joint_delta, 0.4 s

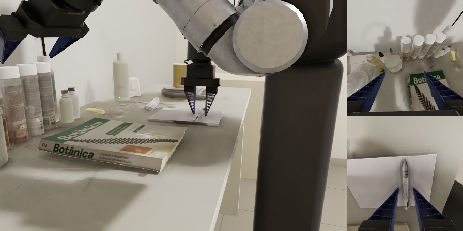R joints -16 -56 44 -128 -42 83 60, 195 -203 23, 0 0 -100, -100 1 0, 38. L joints -7 9 8 -138 16 84 91, 430 222 217, 79 -12 -61, -13 -99 3, 103. Camera 15 656 244, 29 -92 -26, -95 -30 0

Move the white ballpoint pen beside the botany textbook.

R501503503510504494494499
